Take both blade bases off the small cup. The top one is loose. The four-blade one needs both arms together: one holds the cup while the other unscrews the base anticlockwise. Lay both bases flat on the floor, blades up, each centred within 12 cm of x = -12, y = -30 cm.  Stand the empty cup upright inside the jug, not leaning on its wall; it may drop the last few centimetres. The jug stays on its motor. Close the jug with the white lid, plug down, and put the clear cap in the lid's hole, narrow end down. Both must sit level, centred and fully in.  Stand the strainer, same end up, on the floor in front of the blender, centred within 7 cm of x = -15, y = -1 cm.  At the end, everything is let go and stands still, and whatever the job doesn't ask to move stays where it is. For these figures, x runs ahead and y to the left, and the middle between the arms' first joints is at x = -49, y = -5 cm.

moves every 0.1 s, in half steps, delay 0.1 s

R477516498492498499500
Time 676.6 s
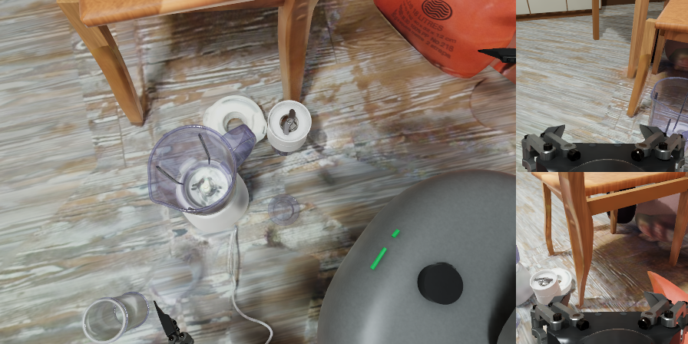C579 R585654346427560533542501591097e692618246 L459652237451555568581502558097e549607113

R455532493483496496500
R427548491474490493500e584442693
R412562485468486493500e597390777
R407586479463482484500e540410793
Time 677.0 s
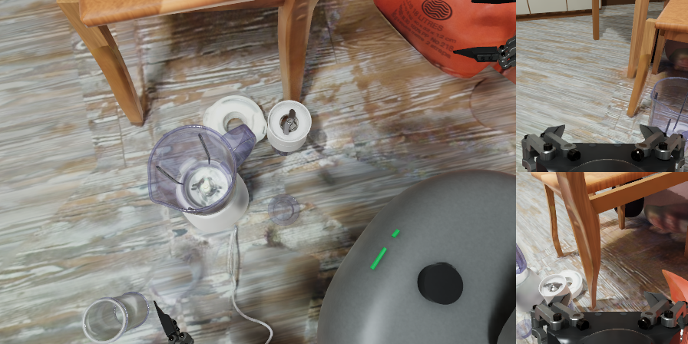C579 R572660346426564522541516590097e696614271 L459652237451555568581502558097e549607113

R404592479462480483500e472448764
R412584480476480481500
R419582479487482482500
R422580461499480480500
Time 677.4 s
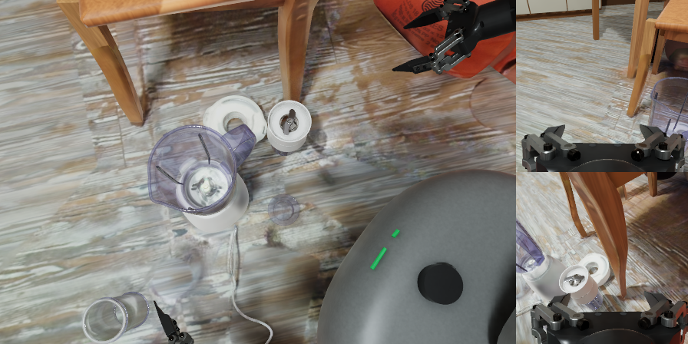C579 R551675342431573500532530590097e691606314 L459652237451555568581502558097e549607113

R431584456510478478500e402498617
R434582443518476477500e392500604
R437584444521476475500
R436582436521476475500
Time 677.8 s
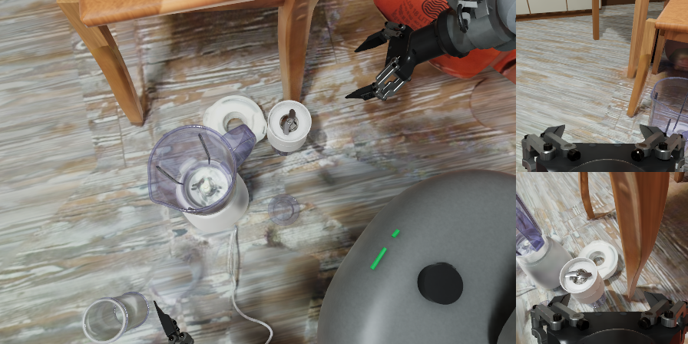C579 R535689336442582501523514596097e669608334 L459652237451555568581502558097e549607113

R436580436520476478500
R447570443514480483500
R456562451511486485500e392506531
R470544468505492490500e425500519
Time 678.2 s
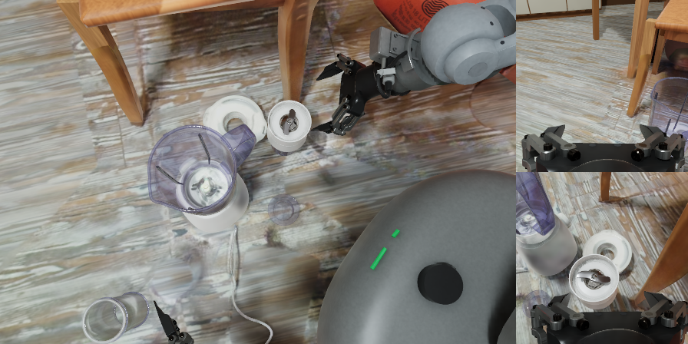C579 R523701326452588506512500599097e647610345 L459652237451555568581502558097e549607113

R477528475502494496500
R492516491
R496506495
hold
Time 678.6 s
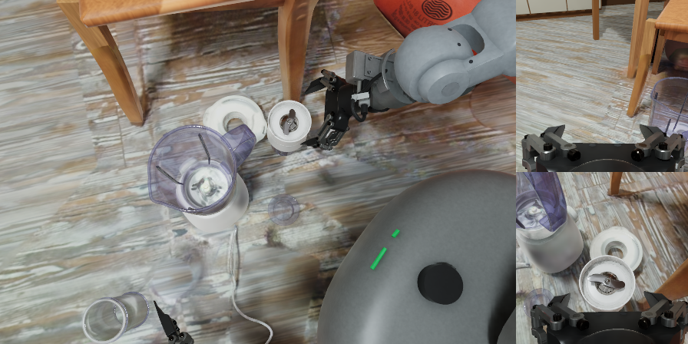C579 R520704323454588505509500600097e639611346 L459652237451555568581502558097e549607113

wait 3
R491514502
R484528503
R474542501
R472550500e451500504
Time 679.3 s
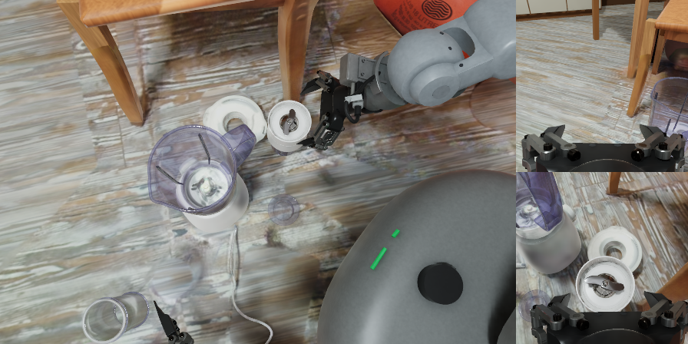C579 R517709324454588505509499600097e635612346 L459652237451555568581502558097e549607113

R473546499e450492508
R483542499
R492530496
R493518498
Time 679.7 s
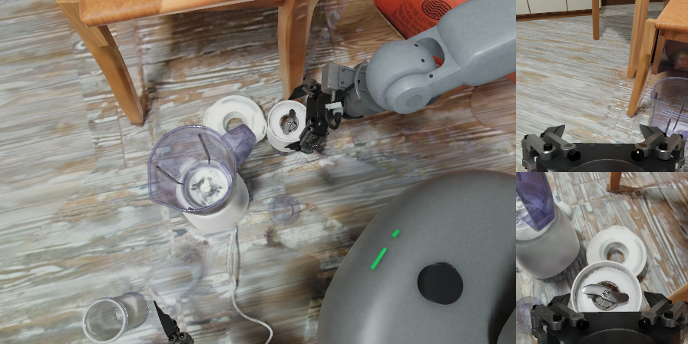C579 R513717324454589505509499600097e628612346 L459652237451555568581502558097e549607113

R496508498498500501460e482484510
R499504496498500501460e485482510
R503502500502500499460
R504504499499500498460
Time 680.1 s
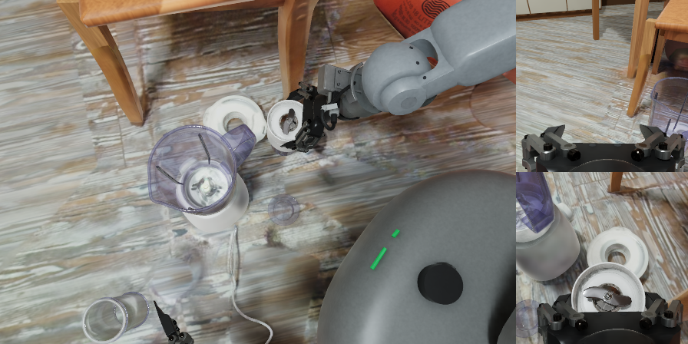C579 R512717324453588505510499600087e626611347 L459652237451555568581502558097e549607113

R503502500500500500460
hold
hold
hold
